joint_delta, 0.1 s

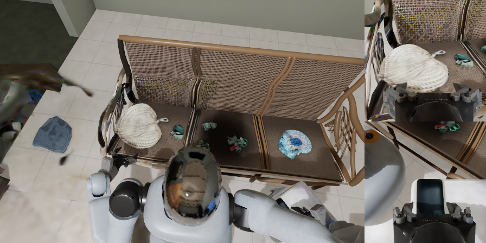R joints -41 -55 -70 120 53 25 -29, 61 -484 188, 33 24 -91, 59 -80 0, 73. L joints 114 -82 -73 -135 -14 35 44, 303 333 153, 79 -20 -57, -23 -97 2, 102. Camera -124 23 1285, 49 3 -87, 10 -99 2

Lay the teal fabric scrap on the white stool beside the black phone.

R474452579510540491439504
